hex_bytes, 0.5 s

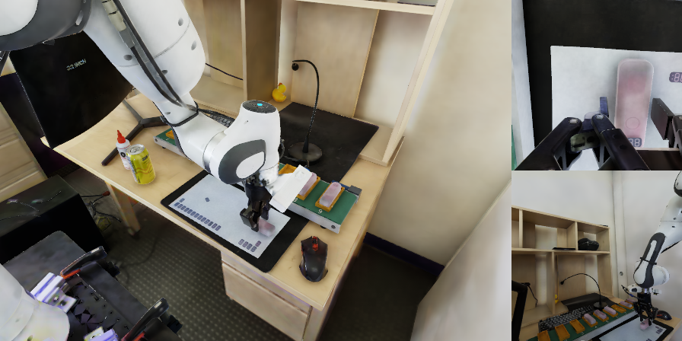R 6 604 507, 1 100 0, -56 0 -83, 46. Camera 632, -1 64 77, 100 1 0

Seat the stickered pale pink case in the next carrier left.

7FB8017FC8008008007A9
